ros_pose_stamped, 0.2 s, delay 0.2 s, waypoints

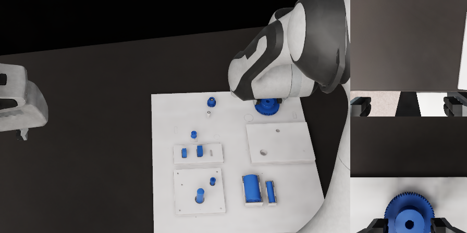R 517 -332 36, 0 0 -100, -11 -99 0, 46. L 330 244 308, -2 0 -100, -1 -100 0, 78. Camera -112 9 963, 55 -9 -83, -16 -99 0
right_pose: {position: {x: 0.5165, y: -0.3319, z: 0.0356}, orientation: {x: 0.998, y: -0.055, z: -0.001, w: 0.001}}
right_gripper: {position: 0.0459}
left_pose: {position: {x: 0.3305, y: 0.2436, z: 0.3085}, orientation: {x: -1.000, y: 0.003, z: 0.009, w: 0.002}}
left_gripper: {position: 0.0780}

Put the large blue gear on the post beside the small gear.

right_pose: {position: {x: 0.5176, y: -0.3325, z: 0.0280}, orientation: {x: 0.998, y: -0.055, z: -0.002, w: 0.001}}
right_gripper: {position: 0.0460}
